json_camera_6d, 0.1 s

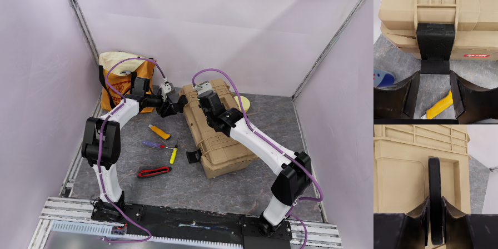R 122 -57 887, 6 -38 92, 88 -41 -23, 18. L -65 -81 993, 84 0 54, 32 79 -51, 50. Camera 953, 3 -55 -84
{"right": {"position": [0.122, -0.057, 0.887], "rotation": [-0.467, -0.826, -0.316, 0.882, -0.413, -0.226], "gripper": 0.018}, "left": {"position": [-0.065, -0.081, 0.993], "rotation": [0.428, -0.607, -0.670, 0.324, 0.795, -0.514], "gripper": 0.050}}

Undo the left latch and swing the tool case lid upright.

{"right": {"position": [0.122, -0.056, 0.890], "rotation": [-0.472, -0.827, -0.307, 0.880, -0.420, -0.222], "gripper": 0.003}, "left": {"position": [-0.066, -0.073, 1.004], "rotation": [0.278, -0.608, -0.744, 0.314, 0.789, -0.528], "gripper": 0.046}}
